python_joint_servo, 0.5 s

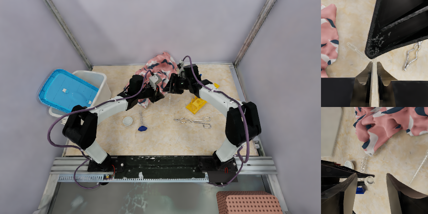R joints 24 98 73 -13 -26 32, 387 -43 171, 47 68 -56, 25 -71 -66, 44. L joints -31 98 62 10 31 3, 363 -12 149, 39 -84 -38, -86 -48 18, 6. Camera -107 -23 859, 48 3 -87, 0 -100 -3
right.servo_j([0.419, 1.706, 1.275, -0.230, -0.451, 0.566])
right.gripper.move(0.044)
left.servo_j([-0.545, 1.712, 1.079, 0.173, 0.537, 0.058])
left.gripper.move(0.006)

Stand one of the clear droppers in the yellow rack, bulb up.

right.servo_j([0.422, 1.700, 1.269, -0.222, -0.450, 0.565])
right.gripper.move(0.000)
left.servo_j([-0.546, 1.707, 1.074, 0.166, 0.529, 0.055])
left.gripper.move(0.000)
